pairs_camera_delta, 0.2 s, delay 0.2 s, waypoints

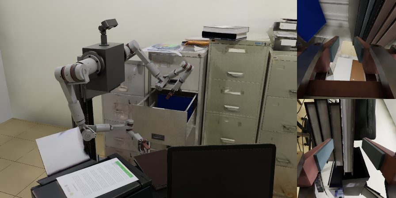R -2 329 1671, 43 32 -84, 0 -94 -35, 56. L 159 -21 2189, -48 63 60, -37 48 -80, 31. Camera 1007, 0 -94 -34

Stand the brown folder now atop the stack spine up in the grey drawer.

R: position x=+5 y=+5 z=-11 rotation rx=-0.2 ry=-0.3 rz=-0.2 grip=+1 | L: position x=+0 y=+0 z=+0 rotation rx=+0.0 ry=+0.1 rz=+0.1 grip=+1
